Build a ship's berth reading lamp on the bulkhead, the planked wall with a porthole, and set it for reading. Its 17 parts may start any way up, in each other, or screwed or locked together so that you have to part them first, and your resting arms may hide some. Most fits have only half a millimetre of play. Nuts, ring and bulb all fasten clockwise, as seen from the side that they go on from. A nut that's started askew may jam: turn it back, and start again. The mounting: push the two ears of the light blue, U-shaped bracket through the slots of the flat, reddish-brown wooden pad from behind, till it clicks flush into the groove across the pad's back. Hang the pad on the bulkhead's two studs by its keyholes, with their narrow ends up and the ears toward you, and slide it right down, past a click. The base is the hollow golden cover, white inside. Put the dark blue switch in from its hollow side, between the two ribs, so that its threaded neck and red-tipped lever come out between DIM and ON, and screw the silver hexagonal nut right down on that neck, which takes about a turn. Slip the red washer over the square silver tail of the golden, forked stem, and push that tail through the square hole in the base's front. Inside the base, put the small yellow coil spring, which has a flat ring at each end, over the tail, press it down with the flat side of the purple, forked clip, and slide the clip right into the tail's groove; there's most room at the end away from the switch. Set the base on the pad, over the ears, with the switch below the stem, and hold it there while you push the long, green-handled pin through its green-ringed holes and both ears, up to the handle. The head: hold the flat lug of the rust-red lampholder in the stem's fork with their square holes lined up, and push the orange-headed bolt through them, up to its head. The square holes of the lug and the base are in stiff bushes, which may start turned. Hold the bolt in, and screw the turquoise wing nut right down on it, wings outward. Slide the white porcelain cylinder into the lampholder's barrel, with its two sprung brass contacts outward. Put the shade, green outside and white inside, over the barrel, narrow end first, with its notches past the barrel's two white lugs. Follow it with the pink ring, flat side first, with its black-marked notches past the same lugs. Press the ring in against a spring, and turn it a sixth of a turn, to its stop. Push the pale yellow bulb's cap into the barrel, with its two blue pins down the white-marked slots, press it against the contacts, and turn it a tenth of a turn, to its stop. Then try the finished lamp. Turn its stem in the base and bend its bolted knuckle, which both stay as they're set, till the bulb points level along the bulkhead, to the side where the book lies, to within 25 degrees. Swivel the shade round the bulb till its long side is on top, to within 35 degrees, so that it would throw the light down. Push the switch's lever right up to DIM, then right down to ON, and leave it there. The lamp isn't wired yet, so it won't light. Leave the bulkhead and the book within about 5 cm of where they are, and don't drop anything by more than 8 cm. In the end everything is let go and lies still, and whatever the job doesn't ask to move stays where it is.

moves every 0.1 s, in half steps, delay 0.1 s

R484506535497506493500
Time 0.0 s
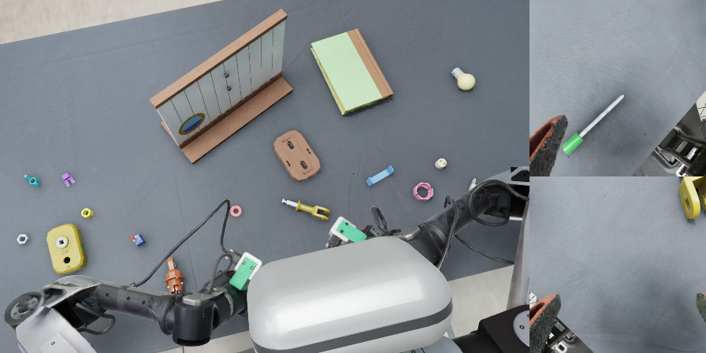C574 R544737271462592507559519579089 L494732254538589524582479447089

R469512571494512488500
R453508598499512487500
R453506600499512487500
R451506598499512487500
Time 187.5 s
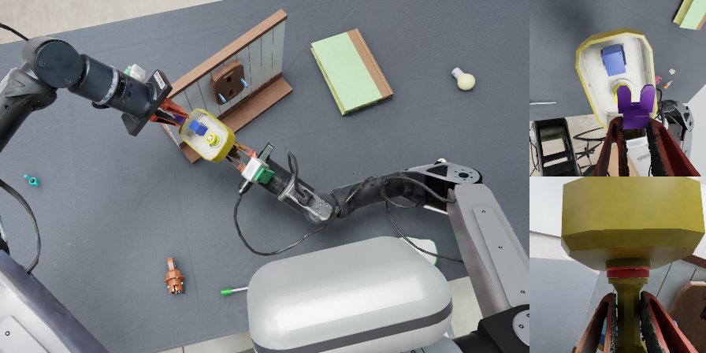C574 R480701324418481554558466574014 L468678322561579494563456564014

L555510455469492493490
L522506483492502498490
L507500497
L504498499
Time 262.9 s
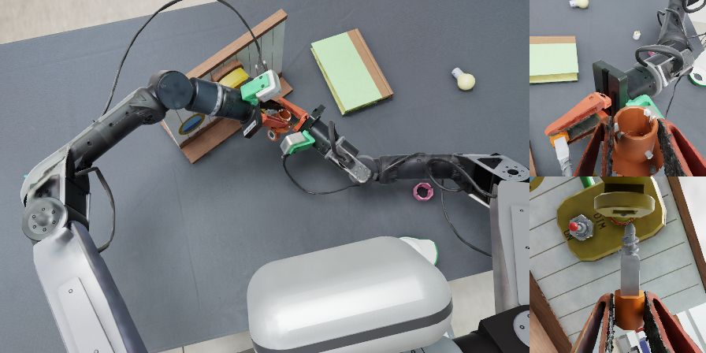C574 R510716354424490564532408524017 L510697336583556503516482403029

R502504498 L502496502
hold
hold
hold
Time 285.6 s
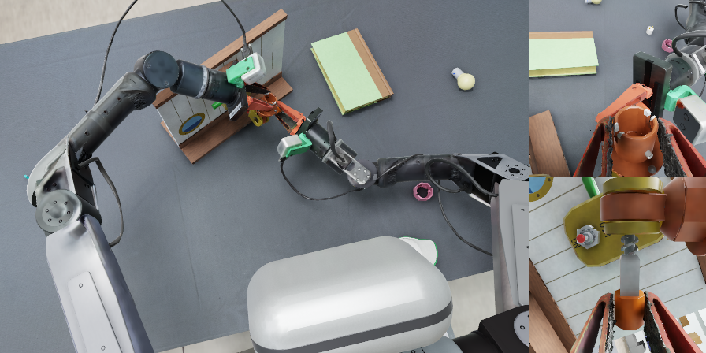C574 R508715351424495565530409528017 L503697345582558504517484403028

R477488484498500500490
R475486484
R500500500500500500490
R500500500500500500490
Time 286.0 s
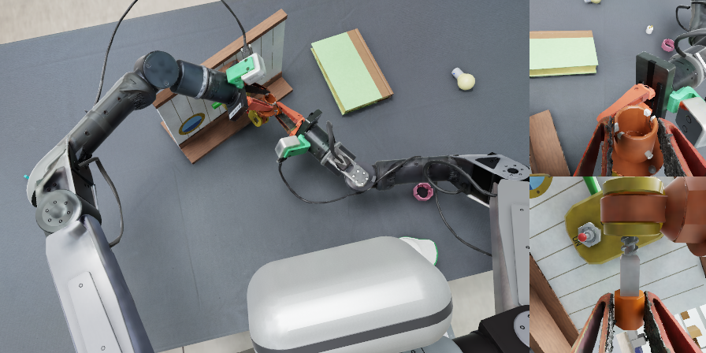C574 R508716350427497568530409528017 L503697345581558504517484403028

R497498497
R495498495
R497498497
R491494494
R488492491
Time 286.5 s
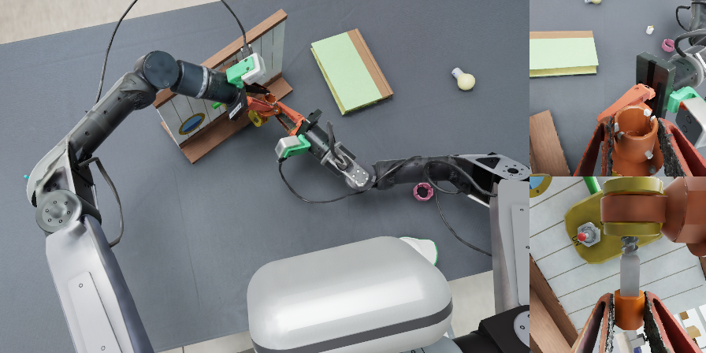C574 R508716351427497568529409528017 L503697345581558504517484403028

R483490486
R481490485
R477488484
R473486484
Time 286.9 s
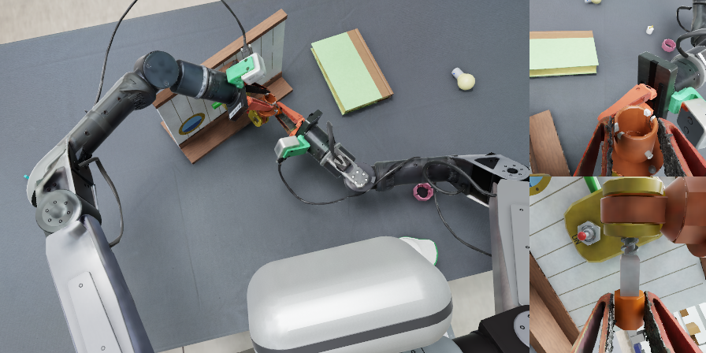C574 R509715350428498569529409528017 L503697345581558504517484403028

R500500500500500500490
R500500500
R497498497
R495498495
R495498497
R495498497
R495498495
R497498497
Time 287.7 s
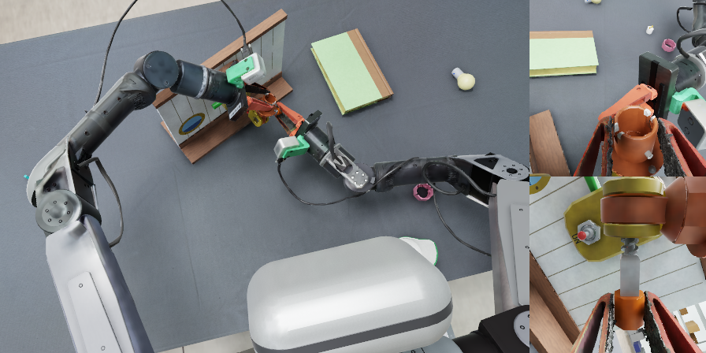C574 R509715350428498570529408528017 L503697345581558504517484403028

R497498497
R497498497
R497498497
hold
R497498497
R497498497
hold
R497498497
R497498497
R497498497
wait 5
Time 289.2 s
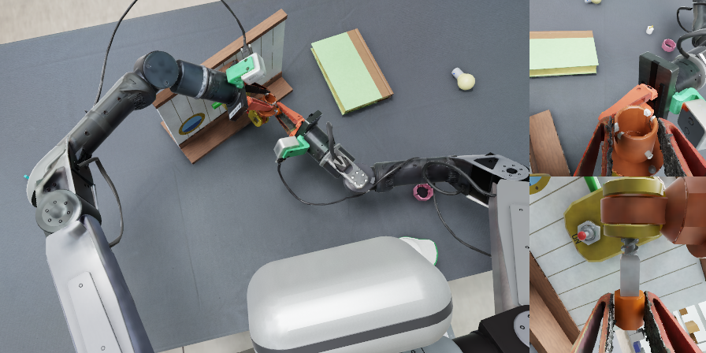C574 R509715350429498570529408527017 L503697345581558504517484403028

hold
hold
hold
hold
R500500500
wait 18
R500500502500502500490
hold
hold
hold
hold
R500500500
hold
R502500498
hold
hold
R500500500
hold
hold
hold
hold
hold
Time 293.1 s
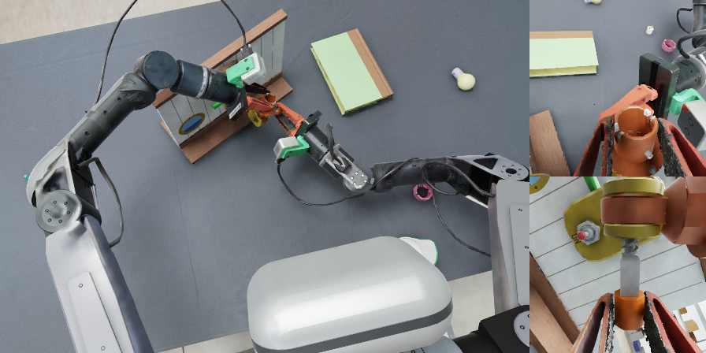C574 R509715350429498570530409528017 L503697345581558504517484403028

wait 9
R498498498
hold
R497498497
R497498497
R497498497
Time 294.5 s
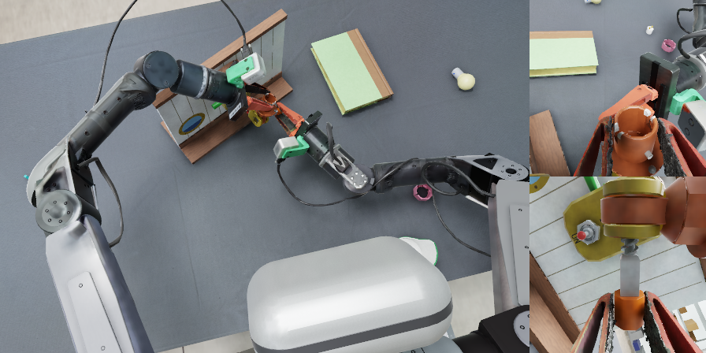C574 R509715350429498571529408527017 L503697345582558504517483403028

R497498497
R497498497
R497498497
R495498497
R495498497
R497498497
R497498497
R497498497
R497498497
R497498497
hold
R497498497
hold
R500500500
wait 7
R508504508500496500490
R513508515500492502490
R516508518
R520510521500496500490
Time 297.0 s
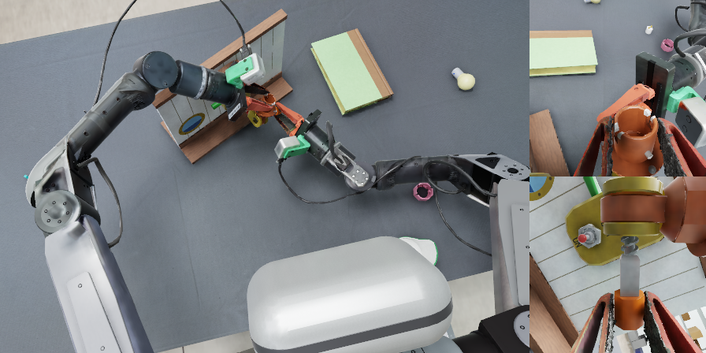C574 R508715350425497566529409529017 L503697345582558504517483403028

R524512522500496502490
R526512522500498500490
R521510517
R519508517498508498490
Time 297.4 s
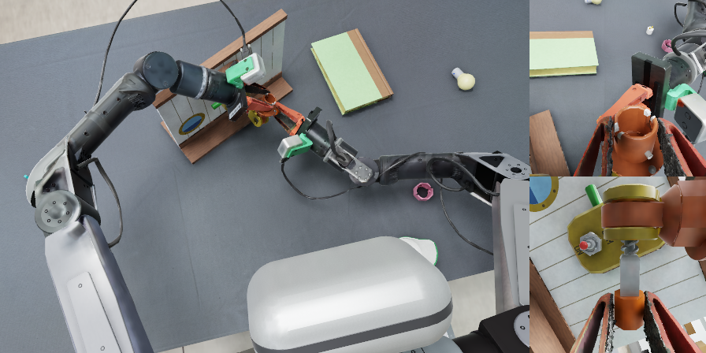C574 R507715350421495561529409530017 L503697345582558505517484403028

R521512517497510497490
R517510514496508499490
R516510512496508499490
R515510514496508499490
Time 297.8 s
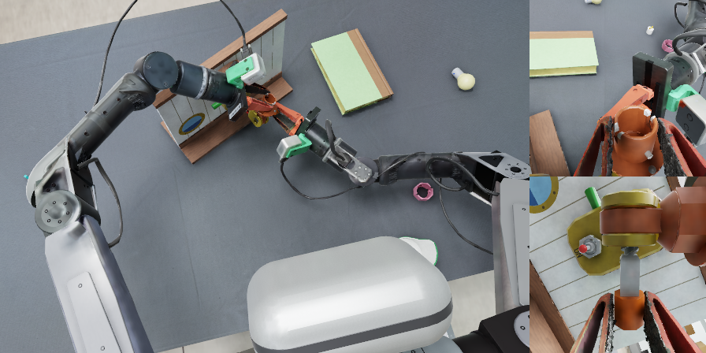C574 R507715350421495561529409530017 L503697345582558505517484403028

R515510514496508499490
R517510514496508499490
R517510514496506499490
R517510514496506499490
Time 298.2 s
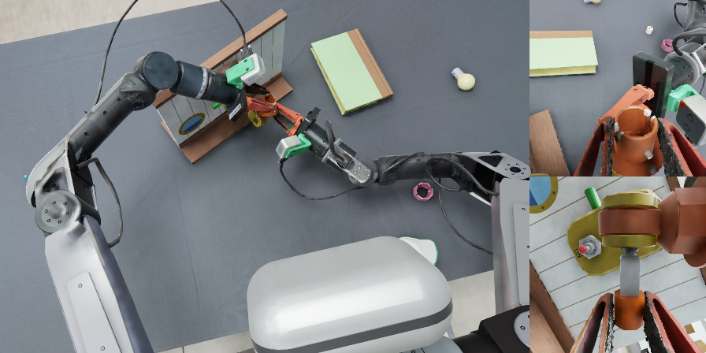C574 R507715350421495562529409530017 L503697345582558504517483403028

R517510514498506500490
R517510514498506500490
R515510514498506500490
R514508511
R512506509
R512506509
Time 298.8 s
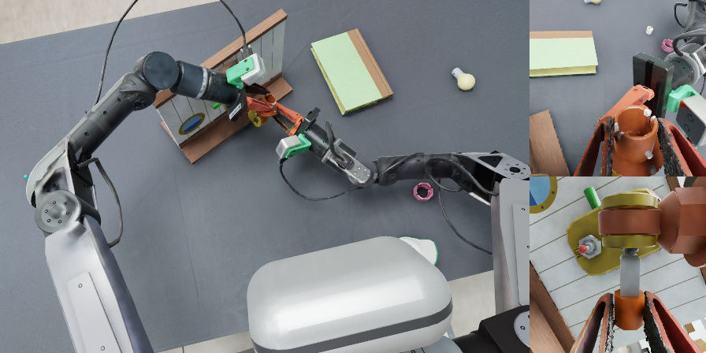C574 R507715350422495562530409530017 L503697345582558504517483403028

R509506506
R505504505
R503504505
R503504503
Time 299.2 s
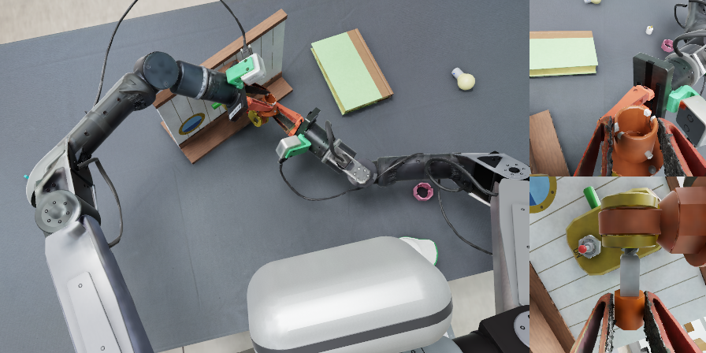C574 R507715350422494562530409530017 L503697345582558504517484403028

R503502503
R503502503
R503502503
R502502502
R503502503
R503502503
R512506503498502498490
R518510504497504497490
R522512503495504497490
R515506499
R489492483
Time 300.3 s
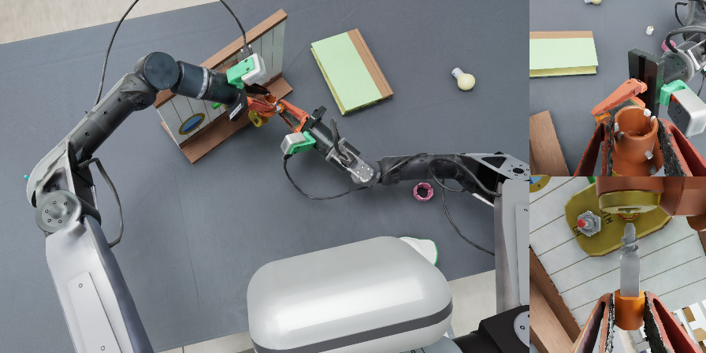C574 R512717353425498566530410531017 L503698345582558504517483403028

R476484478502494502490
R473482475501492504490
R475484476502492502490
R476484478502492502490
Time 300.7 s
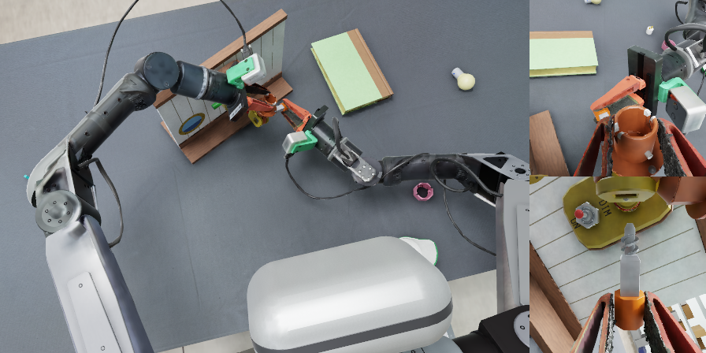C574 R512717353426499567530409531017 L503698345582558504517483403028

R478484479502492502490
R480486481502494502490
R482488481502494502490
R482488481502492502490
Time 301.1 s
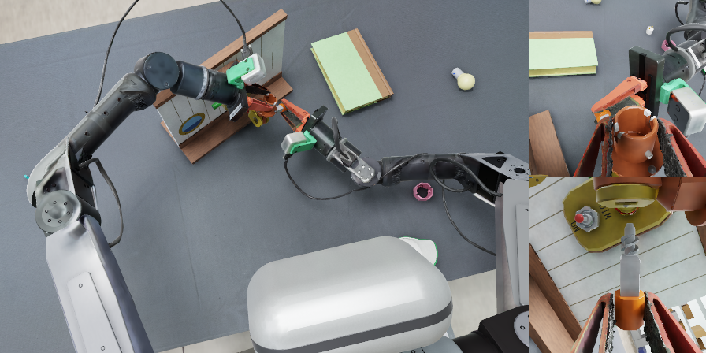C574 R511717353426499567530409530017 L503698345582558504517483403028

R482488480502492502490
R485490486
R492494492
R495496495
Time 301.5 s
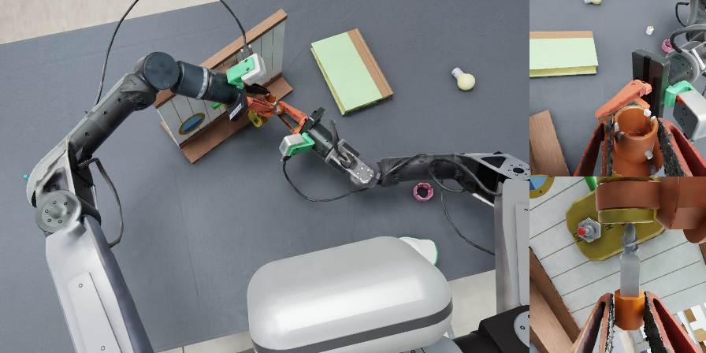C574 R509716351424498565530410531017 L503698345582558504517483403028

hold
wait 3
R497500495
R494502492500502500490
R492502492
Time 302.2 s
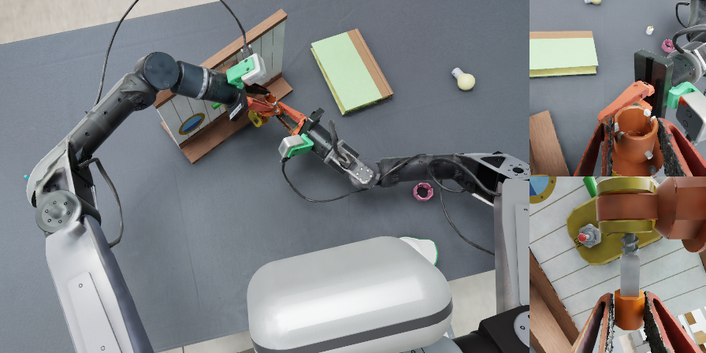C574 R509715350424497565529409531017 L503698345582558504517483403028

R488500489498502500490
R486494489
R484492488
R484492488
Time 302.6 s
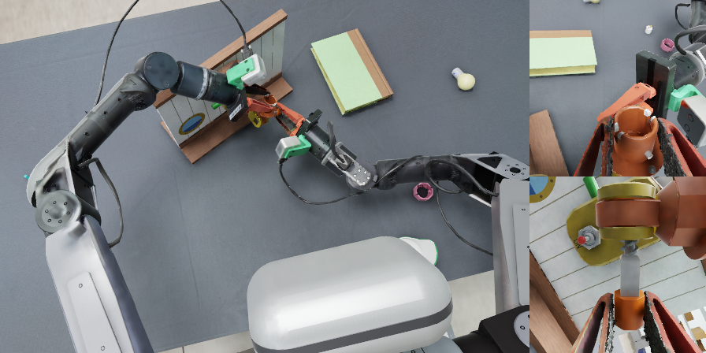C574 R508715350426499567529409530017 L503698345582558504517483403028

R479490485
R477488484
R473486482
R500500500500500500490
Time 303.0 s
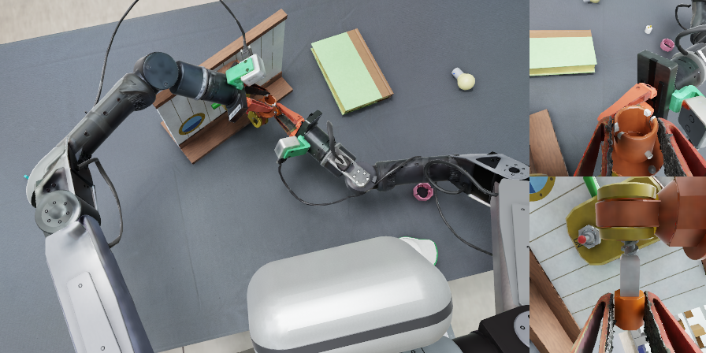C574 R508715350427500568529409530017 L503698344582558504517483403028

hold
hold
R497498497
R493498494
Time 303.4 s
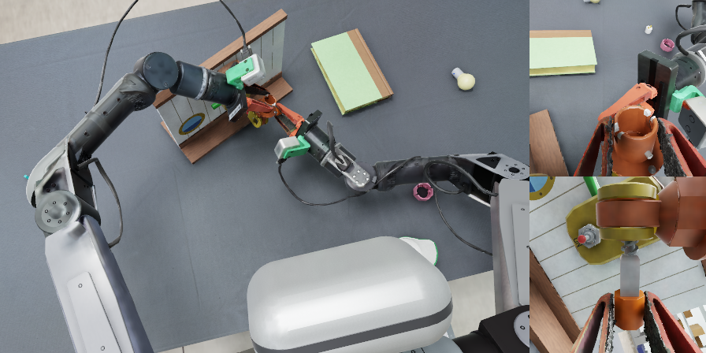C574 R508715350427499568529409530017 L503698345582558504517483403028

R488496491
R484494488500496502490
R479494485499494504490
R477490484
R473486482
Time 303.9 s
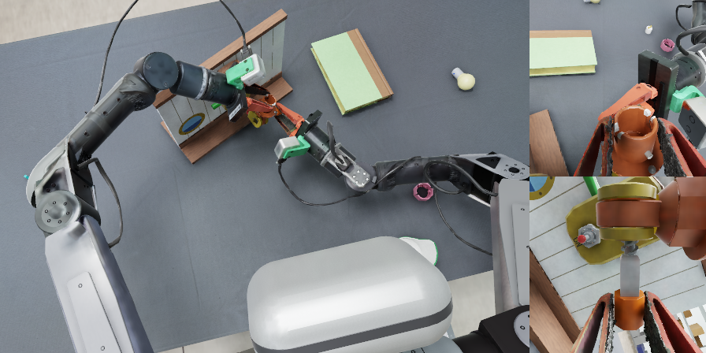C574 R508715350427499568529409530017 L503698345582558504517483403028

R500500500500500500490
hold
hold
R497498497
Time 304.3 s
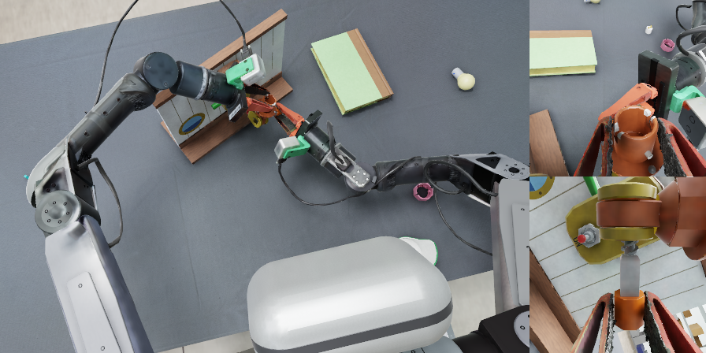C574 R508715350427499568529409530017 L503698345582558504517483403028

R497498497
R497500497
R497502497
R497504497
R497504497
R497506495
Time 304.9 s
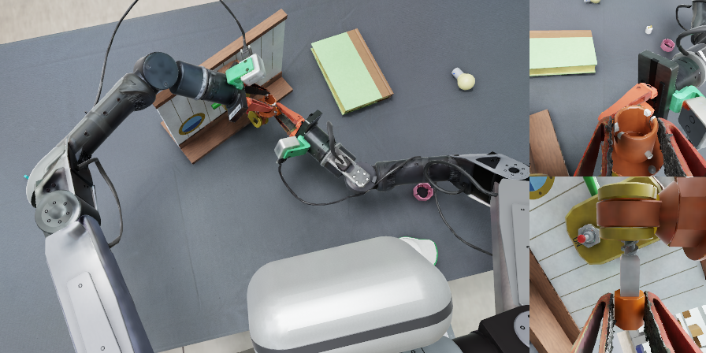C574 R508715350427499568529409529017 L503698345582558504517483403028

R497508495
R497508495
R497506497
R497506497
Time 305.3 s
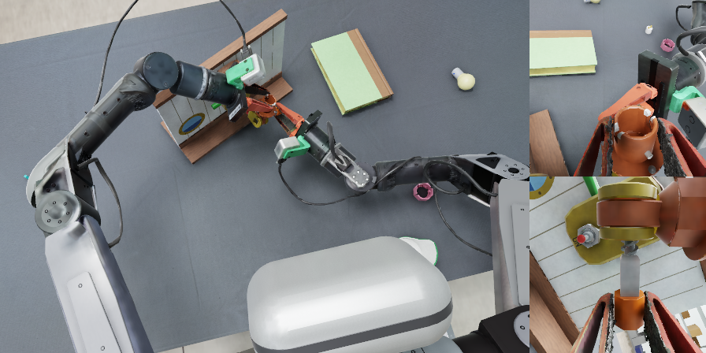C574 R508715350427499568529409529017 L503698345582558504517483403028

R497506497
R498504498
R498504498
R500500500
R500500500
hold
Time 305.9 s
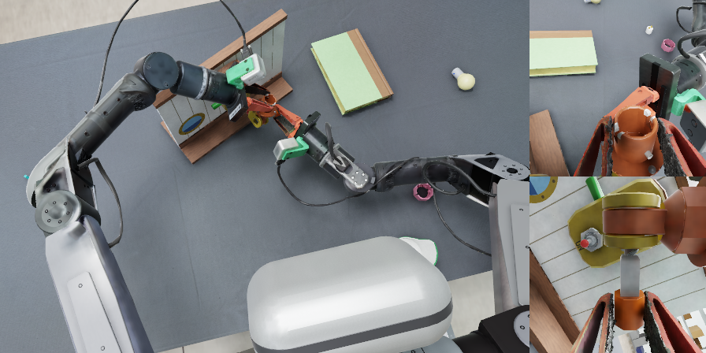C574 R507715349427499568529409529017 L503698345582558504517483403028

hold
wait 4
R497498495500500502490
R492498492501500504490
R494498492
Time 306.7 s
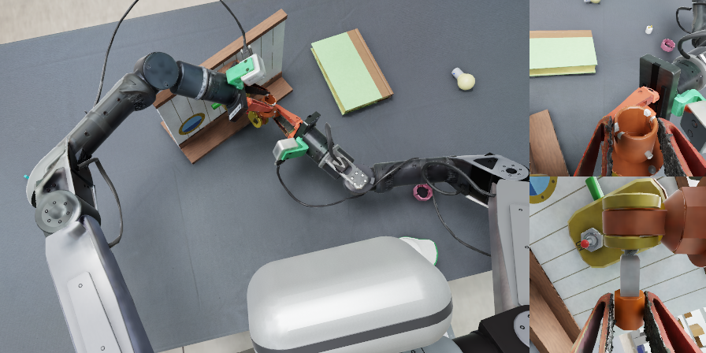C574 R507715349427498569530409529017 L503698344582558504517483403028

R490494491
R493494496
R495494497
R491492494
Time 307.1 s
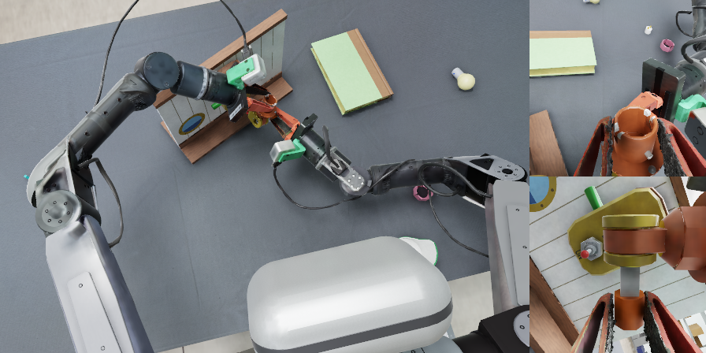C574 R506715348427497569531409529017 L503698344582558504517483403028

R486492491
R486490491
R480490487
R477488484
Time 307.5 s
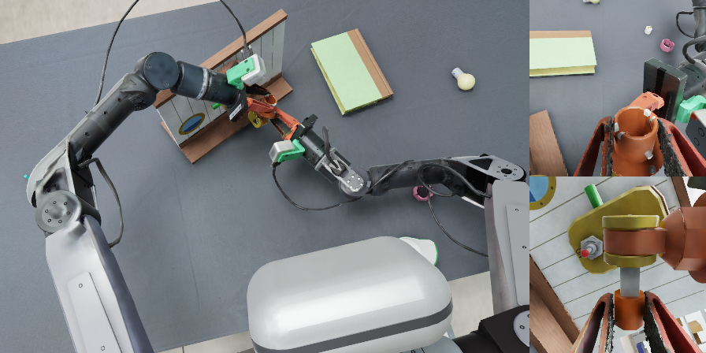C574 R506715348428498570531409529017 L503698344582558504517483403028

R477486484
R500500500500500500490
hold
hold
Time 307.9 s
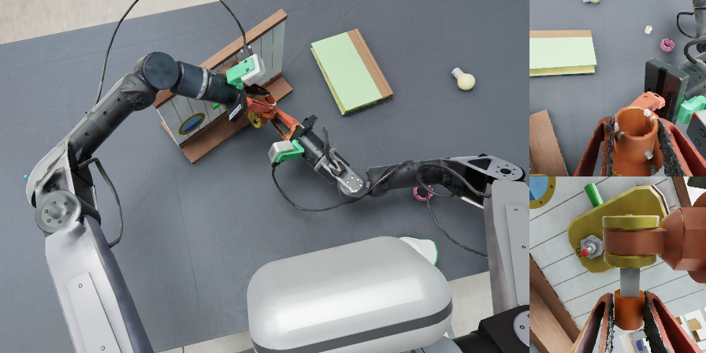C574 R506715347429499571531409529017 L503698344582558504517483403028

hold
R493500496503496503490
R489500493505494503490
R486496491503494503490
R482492488
R481490485
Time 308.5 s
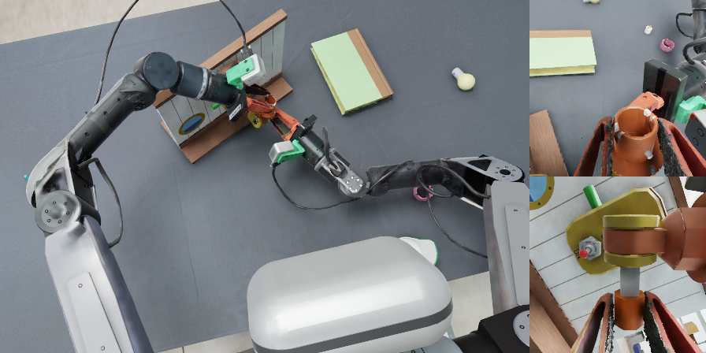C574 R506715348428496570531409527017 L503698344582558504517483403028

R477488484
R471484481502494502490
R471484481502494502490
R500500500500500500490
